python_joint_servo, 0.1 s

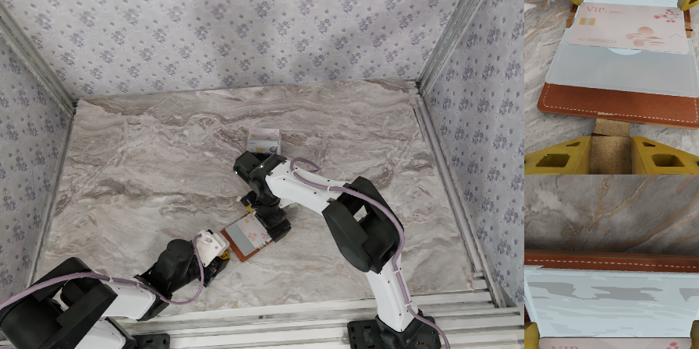R joints 40 124 89 -55 -9 96, 292 -27 19, -10 11 -99, -82 -57 2, 84. L joints -42 91 9 45 8 5, 221 84 17, 51 -62 -60, -77 -64 0, 20. Camera -40 -20 913, 47 -1 -88, -6 -100 -2
right.servo_j([0.694, 2.159, 1.554, -0.966, -0.152, 1.675])
right.gripper.move(0.084)
left.servo_j([-0.740, 1.583, 0.162, 0.782, 0.136, 0.087])
left.gripper.move(0.020)

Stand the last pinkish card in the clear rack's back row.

right.servo_j([0.685, 2.129, 1.544, -0.987, -0.097, 1.666])
right.gripper.move(0.078)
left.servo_j([-0.739, 1.581, 0.164, 0.765, 0.137, 0.083])
left.gripper.move(0.017)
